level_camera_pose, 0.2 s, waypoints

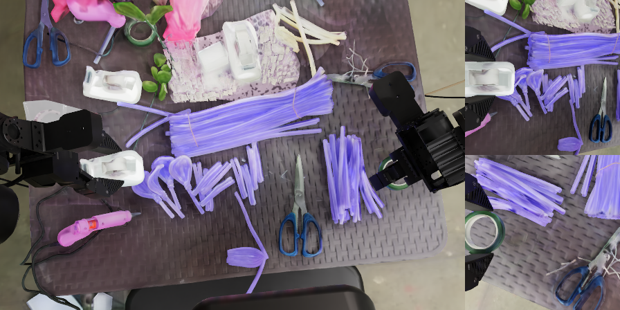R 280 996 159, 0 100 1, 87 0 49, 58. L -194 950 158, 42 91 5, 11 0 -99, 47. Camera 1055, 0 98 18, 100 0 0
R570749290500600501587500549058 L451738289542591505511500401047

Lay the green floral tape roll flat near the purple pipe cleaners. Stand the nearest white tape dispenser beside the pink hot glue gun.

R568749283500600500589500545018 L460738285542591505513500401002
